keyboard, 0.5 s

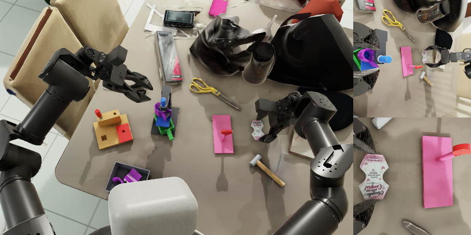R 351 1141 476, -32 95 1, 2 -1 100, 84. L -82 910 514, 76 64 -10, -13 0 -99, 36. Camera 1164, 1 91 42, 100 -1 0

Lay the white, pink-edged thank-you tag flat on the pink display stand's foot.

R> a11 r1 w3 q2 x11
